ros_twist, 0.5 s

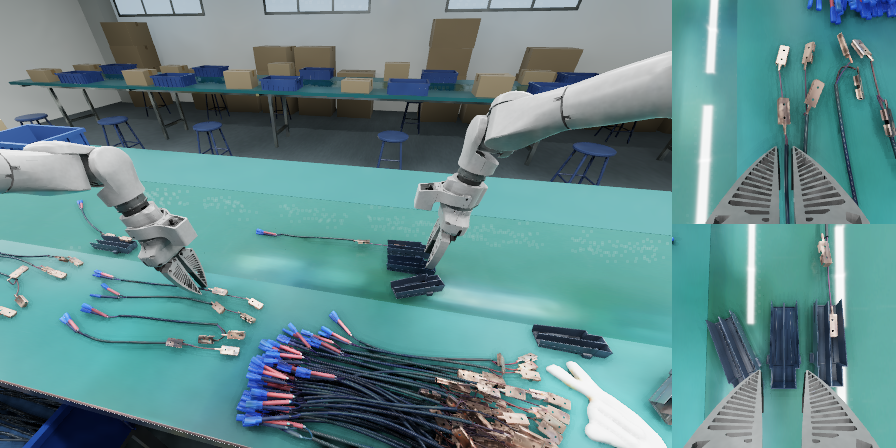R 428 -232 57, 3 14 -99, 98 -21 0, 53. L 350 375 29, -4 -27 -96, -97 26 -3, 16. Base. Camera -115 23 564, 81 0 -59, 0 -100 -1

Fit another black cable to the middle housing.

right_twist: {linear: {x: 0.000, y: 0.000, z: 0.000}, angular: {x: 0.00, y: 0.00, z: 0.00}}
right_gripper: {position: 0.054}
left_twist: {linear: {x: -0.016, y: 0.005, z: 0.004}, angular: {x: 0.00, y: 0.04, z: 0.02}}
left_gripper: {position: 0.000}
cmd_vel: {linear: {x: 0.000, y: 0.000}, angular: {z: 0.000}}
